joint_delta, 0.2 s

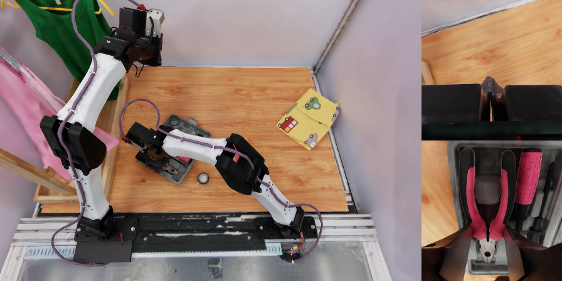R joints 63 132 108 -45 2 1, 231 139 28, 19 30 -93, 87 -49 2, 44. L joints -19 116 123 -42 0 0, 522 131 271, 76 -25 -60, -31 -95 0, 0. Camera -101 -30 844, 47 -2 -88, -1 -100 2

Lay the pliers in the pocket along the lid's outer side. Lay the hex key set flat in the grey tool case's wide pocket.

R500514497490501500486
